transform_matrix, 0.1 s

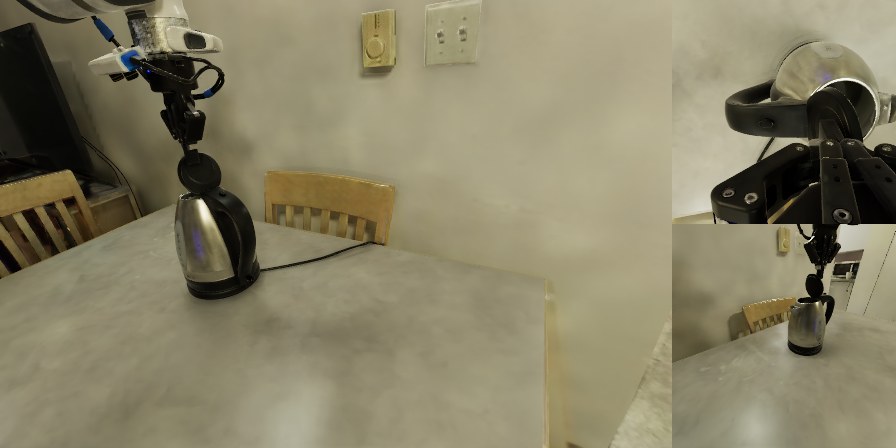R 684 55 290, -3 2 -100, 24 97 1, 0. Camera 292 -487 427, 76 47 -44, 49 -87 -8
matrix: -0.971 0.236 -0.029 0.684 0.236 0.972 0.017 0.055 0.032 0.009 -0.999 0.290; gripper: 0.000

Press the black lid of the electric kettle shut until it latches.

matrix: -0.972 0.235 0.002 0.699 0.235 0.972 0.002 0.084 -0.002 0.002 -1.000 0.267
